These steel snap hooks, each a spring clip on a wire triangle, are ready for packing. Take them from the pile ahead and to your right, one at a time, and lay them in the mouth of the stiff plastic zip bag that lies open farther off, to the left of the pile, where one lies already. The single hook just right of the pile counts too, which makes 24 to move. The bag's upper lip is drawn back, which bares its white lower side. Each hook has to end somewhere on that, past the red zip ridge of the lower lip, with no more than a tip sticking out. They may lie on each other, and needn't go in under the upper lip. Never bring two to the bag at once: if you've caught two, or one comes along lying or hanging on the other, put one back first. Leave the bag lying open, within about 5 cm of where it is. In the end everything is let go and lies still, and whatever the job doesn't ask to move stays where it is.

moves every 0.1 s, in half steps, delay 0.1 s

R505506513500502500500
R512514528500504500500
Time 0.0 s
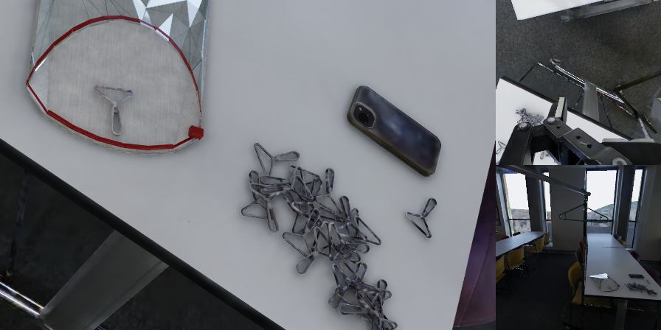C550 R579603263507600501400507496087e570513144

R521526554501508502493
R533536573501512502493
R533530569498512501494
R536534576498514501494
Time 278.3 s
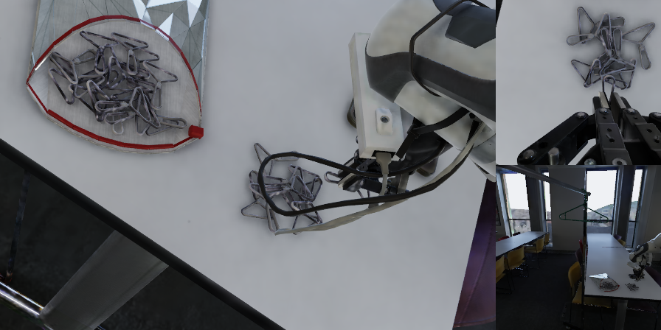C550 R612655350500600499498501600009e572534252

R418500527508440499492
R420498526508440499492
R422498526508442499492
R421496524508442499492
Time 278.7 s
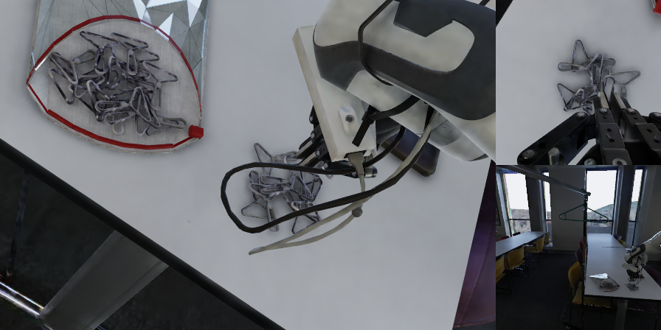C550 R599656353500600500470500595009e570534253

R420494525508440499492
R420494525508440499492
R420494526508440499492
R420494526508440499492
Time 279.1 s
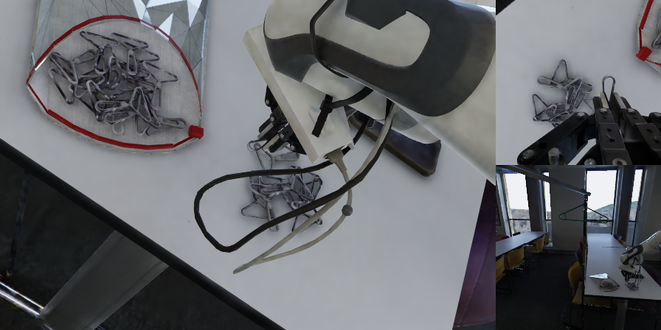C550 R587656357500600502445499583009e567535253

R420496526508440499492
R421498528508440499492
R420500531508442499492
R421504535508442497492
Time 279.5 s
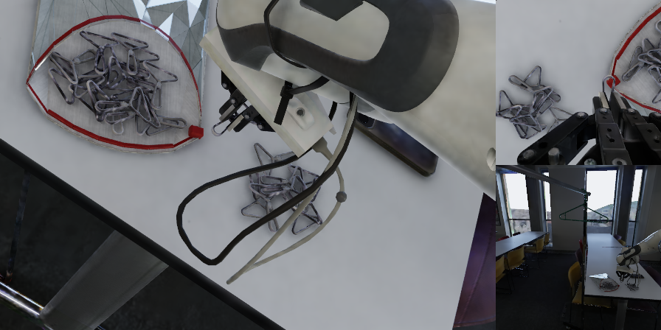C550 R575655360500600503423498564009e565535253

R422508538508440497492
R422512543508440497492
R423516547508440497492
R425518550508440497492
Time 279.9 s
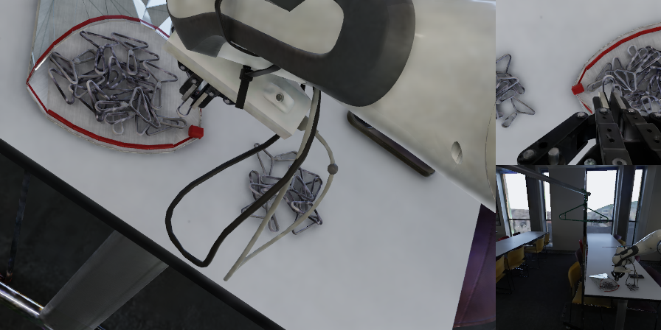C550 R563654363500600505408498540009e562536254

R425524557506444498492
R424530561506448498492
R442552563504462499492
R459570564503476501492
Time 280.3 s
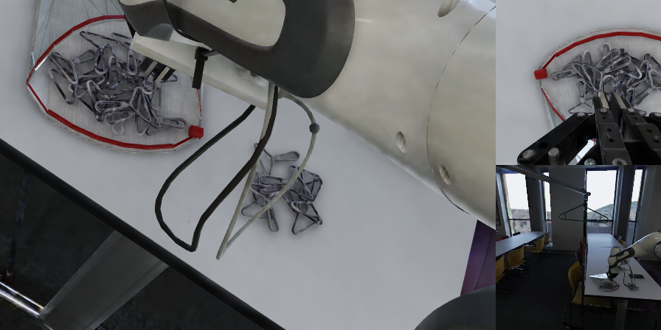C550 R552656370501600507401500515009e560542257

R478570557503486501492
R490560550503492501492
R494542536501494502492
R494524525501494502492
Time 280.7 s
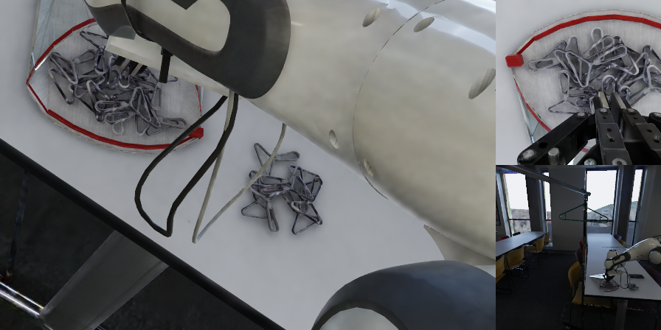C550 R549665376501600508400500510009e559551262

R494512519501494502492
R494508513503494501492
R495506510503494501514
R496504506501494502514
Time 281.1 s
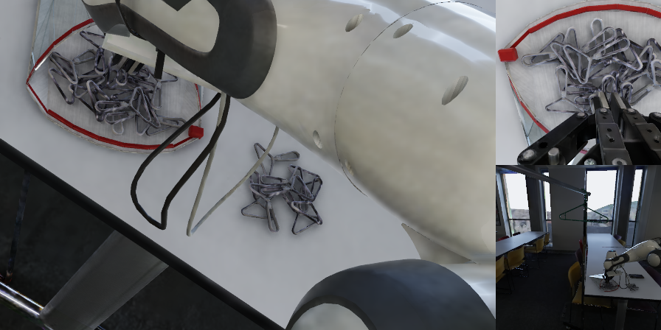C550 R549667378501600508400500510009e559555263

R496504506501494502514
R496504506501494502505
R495490504501494502500
R494476502501494502500
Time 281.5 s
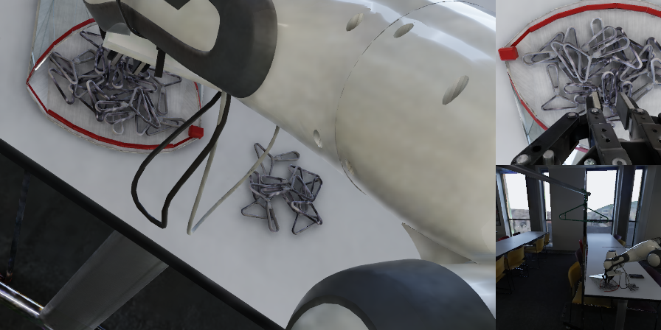C550 R549666378501600508400500510023e559555263

R502454482
R510434462
R539438448499502503500
R564448437497506503500
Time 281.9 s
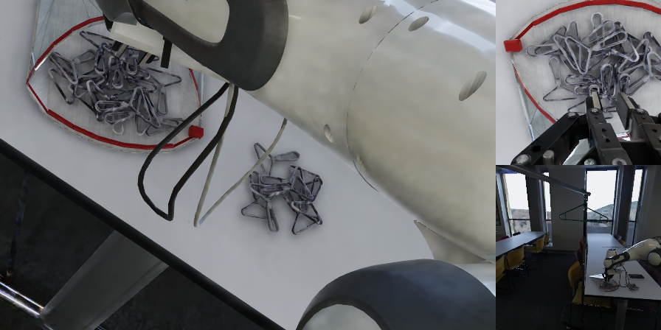C550 R549662378501600509400500509023e559552262

R582462432495508504500
R565476443495506504500
R565486449497506503500
R564492454498506505500
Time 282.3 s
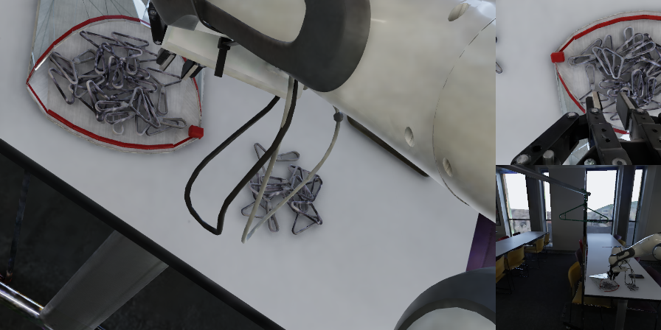C550 R561657373501600507401501514023e564545259

R572494457498508505500
R557492465499506504500
R561492470500508506500
R564492471500508506500
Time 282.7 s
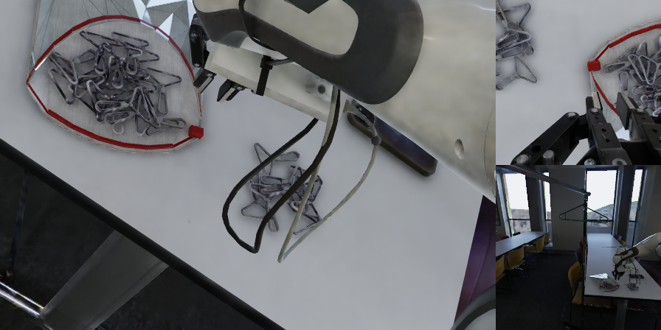C550 R572657369502600504402501518023e568542258

R575494471500510506500
R558494473500508506500
R561496474500508506500
R563496473498508507500
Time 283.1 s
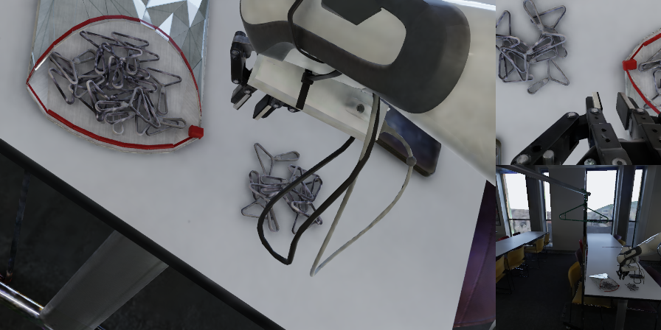C550 R584657367502600503403501523023e572542257

R573496474498508505500
R557496475498506505500
R560496478498508507500
R563498482498508507500
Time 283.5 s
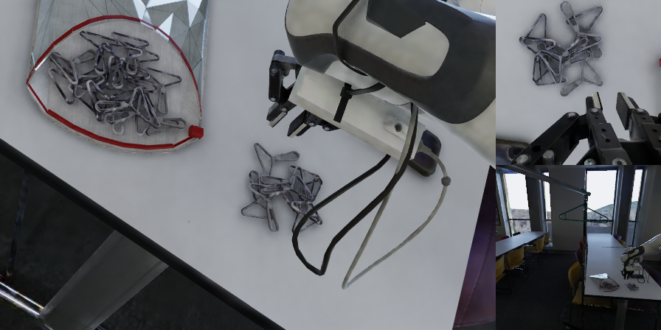C550 R596657365502600502404502527023e576542257

R567498485498510507500
R554498489500506506500
R547500494500506506500
R537504497500504506500
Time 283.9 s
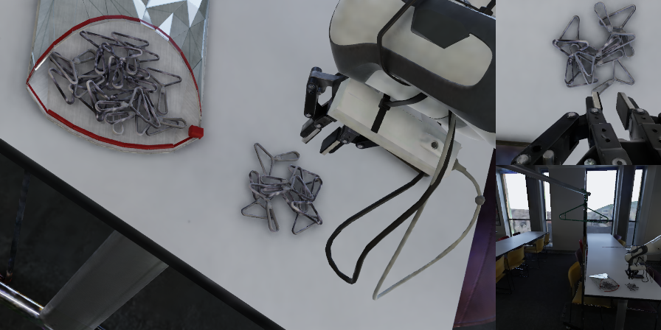C550 R607657362502600500405502532023e580542256

R532506499500504506500
R529508503502504506500
R522508503
R514508503
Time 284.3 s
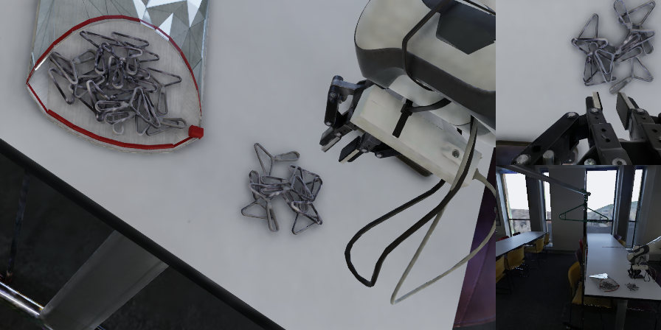C550 R613657360502600499406502535023e582542256

R510506505502502506500
R510506505
R513506506
R515506505501502504500
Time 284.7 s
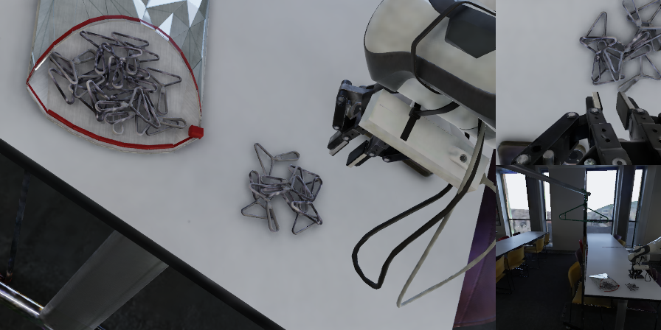C550 R616657360502600499407502536023e583543256

R512506504
R506506504
R500506506
R498506505502500506500
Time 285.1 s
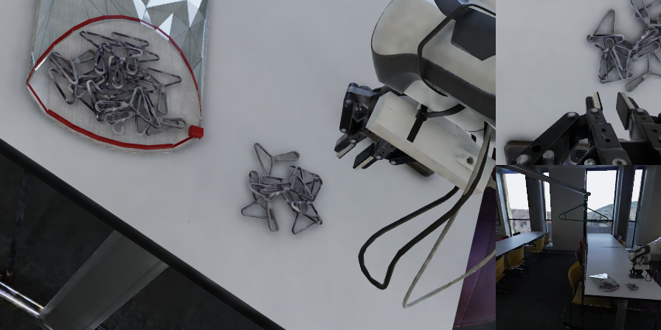C550 R618657360502600499407503537023e583543256

R496506506502500506500
R498506505
R499504504
hold
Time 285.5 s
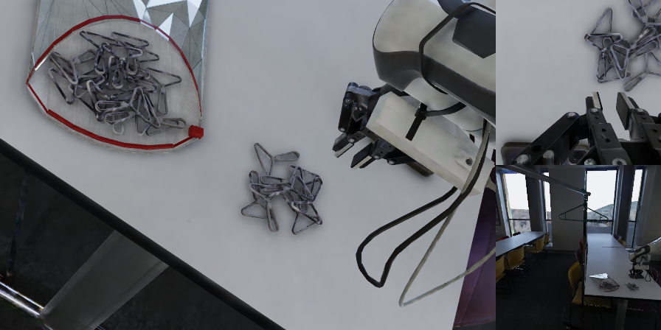C550 R618658360500600500407501537023e584544256

hold
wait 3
R499508498
R499518496
R499532496
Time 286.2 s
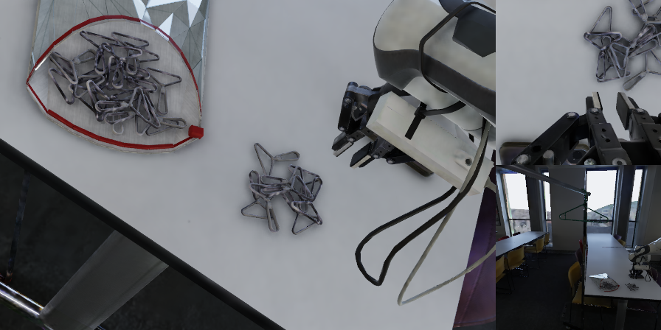C550 R618658361500600500407500537023e584545257

R499542496
R500548500
R501546504
R501538508
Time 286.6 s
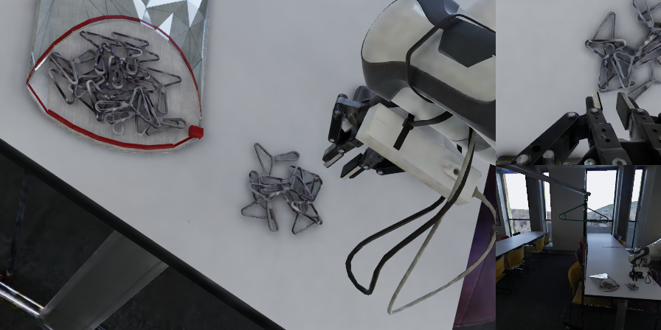C550 R617664359499600498407500537023e584547258

R501532510
R502524512
R502522512
R502516512
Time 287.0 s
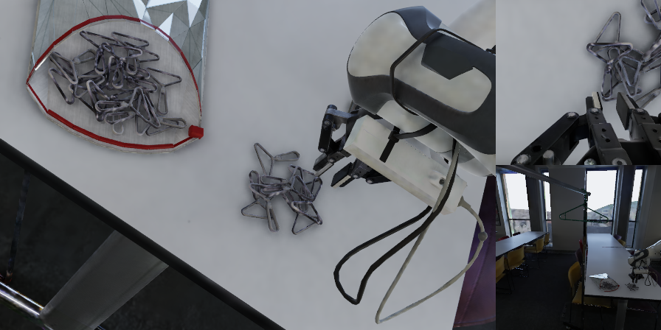C550 R617669359499600498407500537023e584549259

R500516511
R500516511
R500514511
R500512511
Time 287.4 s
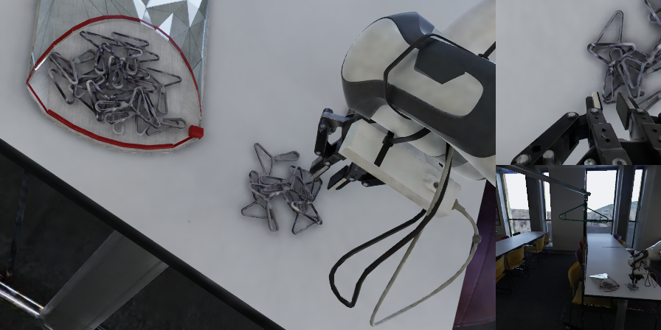C550 R617671359499600498407500537023e584550260

R500510511
R500508511
R500506511
R500504511
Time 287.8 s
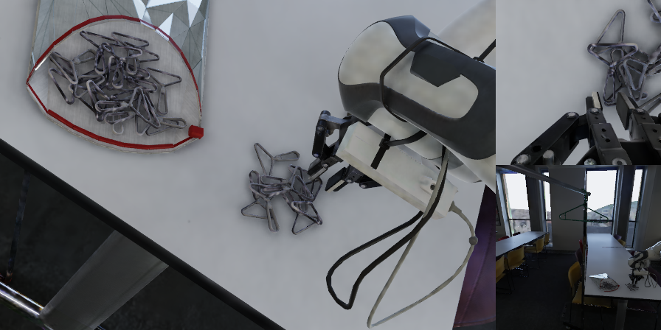C550 R618672359500600498407500537023e585551260

R500504511
R500502511
R498504507
R498502505
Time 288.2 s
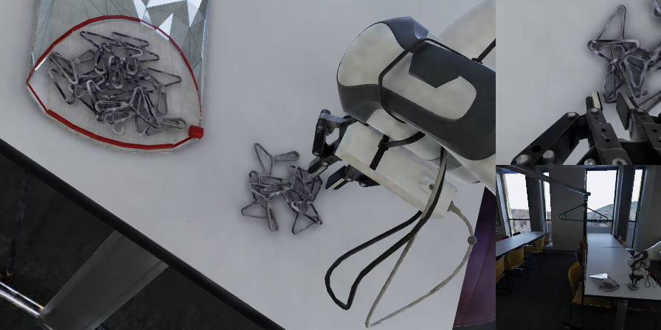C550 R618672360500600499407500537023e585551260

hold
hold
hold
hold
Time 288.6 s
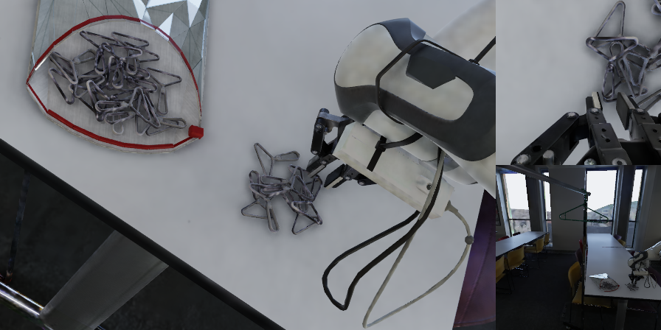C550 R618673360500600500407500537023e585552260

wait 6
R499500498498500501477
R499500498498500501477
R499500498498500501480
R499500498498500501488
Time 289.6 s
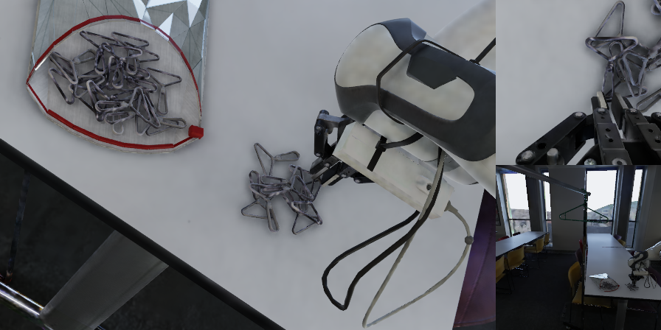C550 R618673361500600500407500537012e585552260

R499500498498500501488
R499500498498500501488
hold
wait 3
R500490500
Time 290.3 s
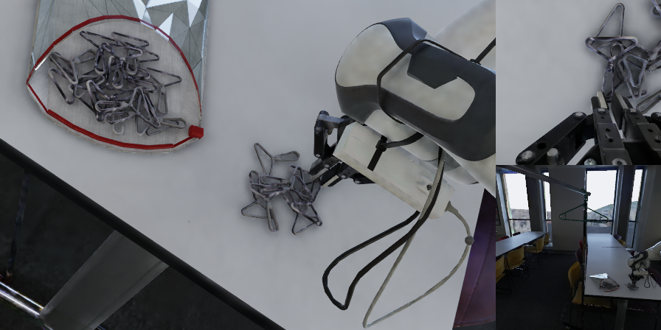C550 R617673360500600499407500537012e585552260

R501482502
R501464502
R500450500
R487430498
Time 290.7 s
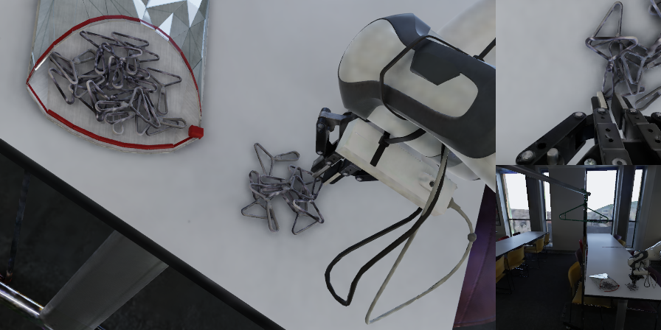C550 R618671361499600499407500537012e585551260

R473416497
R454422497
R445436494
R443454490
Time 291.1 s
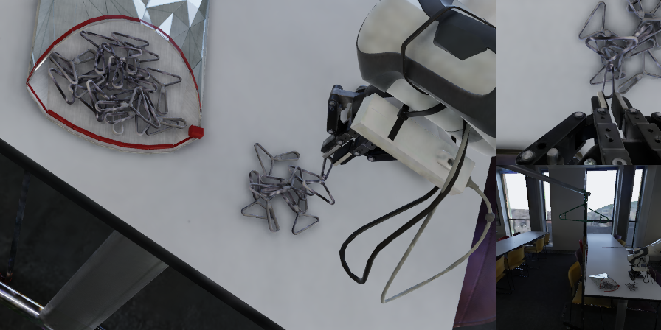C550 R614661363498600500407499536012e584547258

R450468486
R460476483499506496490
R470480481499506496490
R478480480499506496490
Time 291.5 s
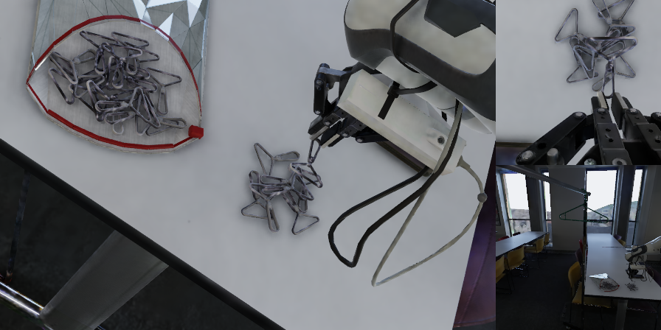C550 R607657364498600500406498535012e580544258

R481480483499506496490
R481480483499506496490
R481480483499506496490
R481480483499506496490
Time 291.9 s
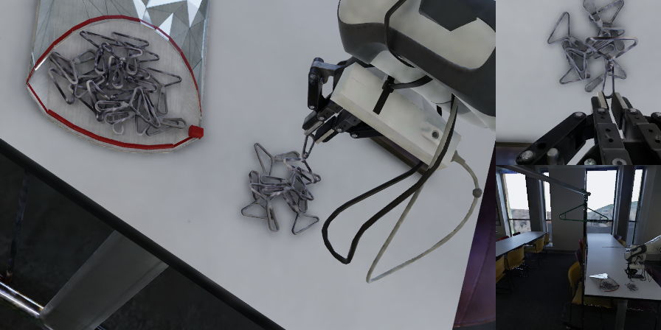C550 R604656364498600500406498535012e579543257

R485482482499506496490
R489484483499506496490
R493488481499506496490
R496488482499506496490
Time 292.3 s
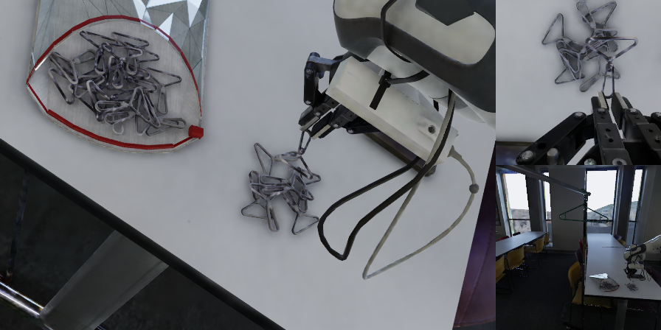C550 R603655364498600500406498535012e579543257

R498490482499504496490
R498490482499504496490
R498490484
R500492489
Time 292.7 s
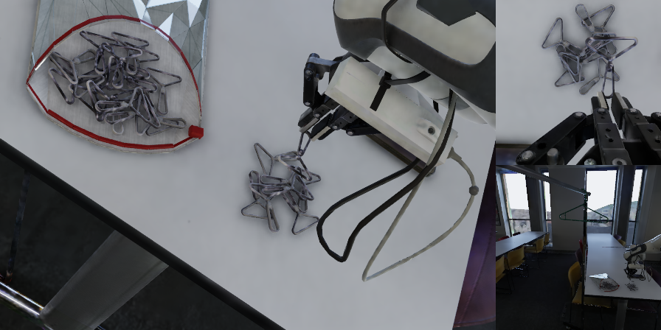C550 R602654363498600500407498536012e578542256

R504494494
R506500498
R507502502
R506504504
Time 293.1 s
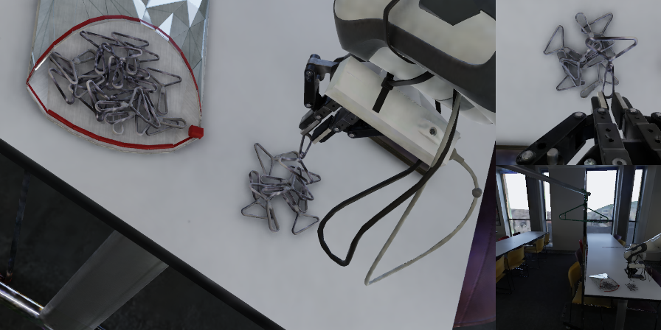C550 R602653361499600499407499537012e578539255

R505504507
R503504508
R500504506
R499504504
